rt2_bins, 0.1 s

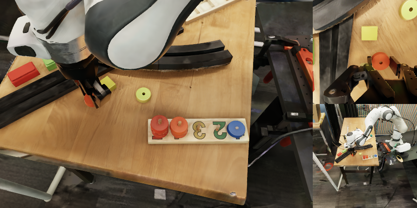R 659 115 45, 0 2 -100, -70 71 2, 37. Camera 519 388 544, 0 -46 -89, -100 -1 0

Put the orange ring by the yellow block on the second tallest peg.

0 117 132 133 128 128 119 194
